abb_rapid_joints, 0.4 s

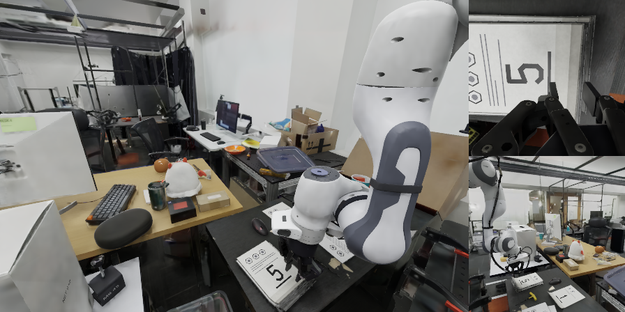R joints 31 45 -7 -134 -16 183 -45, 433 199 92, 9 -1 -100, -99 9 -9, 35. Camera 241 588 615, 72 -60 -36, -64 -77 0
MoveAbsJ [30.5,44.8,-7.2,-134.0,-16.1,183.2,-44.8], vmax, fine, tool0;
g_MoveTo 34.7;

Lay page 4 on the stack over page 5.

MoveAbsJ [29.9,43.6,-6.8,-134.7,-16.4,182.4,-45.2], vmax, fine, tool0;
g_MoveTo 34.5;
